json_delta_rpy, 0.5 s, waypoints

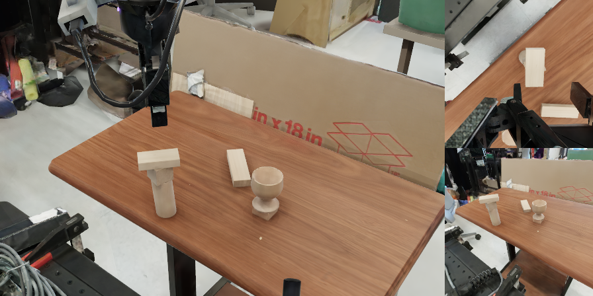R 463 70 179, -1 0 -100, 63 78 -1, 58. Camera 44 -403 550, 63 53 -57, 65 -76 0

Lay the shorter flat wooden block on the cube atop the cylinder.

{"arm": {"position": {"x": -5.1, "y": -0.4, "z": 1.1}, "rotation": {"roll": 0.0, "pitch": -0.2, "yaw": -0.1}}}
